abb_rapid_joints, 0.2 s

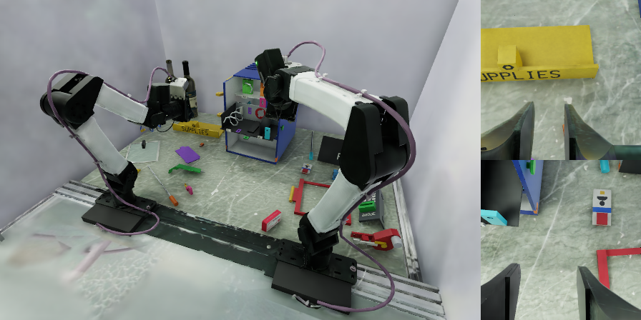R joints 46 73 72 -41 38 28, 293 -133 272, 85 -1 -52, -1 -100 0, 35. L joints -8 73 30 32 -5 0, 392 271 177, 98 -3 -19, -4 -100 -1, 18. Camera -447 -266 627, 77 29 -58, 35 -94 0
T_ROB_R: MoveAbsJ [46.1,72.6,72.0,-40.9,38.4,28.2], vmax, fine, tool0;
T_ROB_R: g_MoveTo 34.8;
T_ROB_L: MoveAbsJ [-7.7,72.8,29.6,31.9,-5.1,0.2], vmax, fine, tool0;
T_ROB_L: g_MoveTo 18.0;

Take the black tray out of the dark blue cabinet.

T_ROB_R: MoveAbsJ [49.2,76.7,67.8,-32.3,44.0,30.9], vmax, fine, tool0;
T_ROB_R: g_MoveTo 34.0;
T_ROB_L: MoveAbsJ [-12.5,67.2,34.3,15.4,-10.9,-2.7], vmax, fine, tool0;
T_ROB_L: g_MoveTo 17.3;
